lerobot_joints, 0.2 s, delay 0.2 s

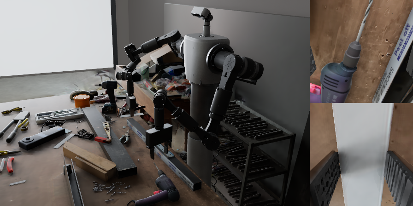R joints -35 47 13 -103 64 84 -119, 388 -345 45, -1 1 -100, 5 100 1, 40. L joints -108 -86 112 -116 -14 131 42, 455 400 123, -1 0 -100, -95 -33 1, 80. Camera 944 1678 893, -32 -88 -34, -94 34 0
{"right_j1.pos": -35.0, "right_j2.pos": 47.2, "right_j3.pos": 13.0, "right_j4.pos": -102.7, "right_j5.pos": 63.8, "right_j6.pos": 84.1, "right_j7.pos": -119.0, "right_grip.pos": 50, "left_j1.pos": -108.2, "left_j2.pos": -86.0, "left_j3.pos": 112.0, "left_j4.pos": -116.1, "left_j5.pos": -13.7, "left_j6.pos": 130.9, "left_j7.pos": 42.1, "left_grip.pos": 100}

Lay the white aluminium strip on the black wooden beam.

{"right_j1.pos": -32.0, "right_j2.pos": 46.3, "right_j3.pos": 12.6, "right_j4.pos": -104.6, "right_j5.pos": 66.1, "right_j6.pos": 85.4, "right_j7.pos": -118.2, "right_grip.pos": 0, "left_j1.pos": -108.2, "left_j2.pos": -86.0, "left_j3.pos": 112.0, "left_j4.pos": -116.1, "left_j5.pos": -13.7, "left_j6.pos": 130.9, "left_j7.pos": 42.1, "left_grip.pos": 99}
